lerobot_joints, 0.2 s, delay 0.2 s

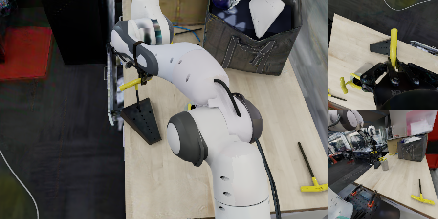R joints 4 46 16 -65 -4 104 84, 704 202 239, -13 10 -99, 93 35 -9, 18. Camera -76 181 1197, 56 -4 -83, -9 -100 -1
{"j1.pos": 3.6, "j2.pos": 46.0, "j3.pos": 15.7, "j4.pos": -65.1, "j5.pos": -4.2, "j6.pos": 104.3, "j7.pos": 84.2, "grip.pos": 20}

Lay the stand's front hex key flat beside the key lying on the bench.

{"j1.pos": 0.9, "j2.pos": 38.4, "j3.pos": 15.9, "j4.pos": -77.4, "j5.pos": -3.6, "j6.pos": 112.5, "j7.pos": 83.5, "grip.pos": 0}
